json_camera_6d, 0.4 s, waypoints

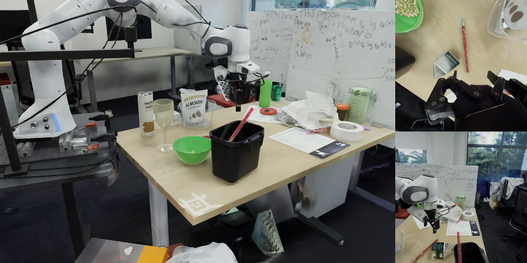R 173 -106 1330, 2 88 47, 2 -48 88, 89. Camera 561, 0 -92 -39
{"arm": {"position": [0.173, -0.106, 1.330], "rotation": [-1.000, 0.011, 0.028, 0.019, -0.475, 0.880], "gripper": 0.089}}

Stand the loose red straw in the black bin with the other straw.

{"arm": {"position": [0.205, -0.059, 1.360], "rotation": [-0.991, 0.107, -0.084, -0.119, -0.384, 0.916], "gripper": 0.089}}
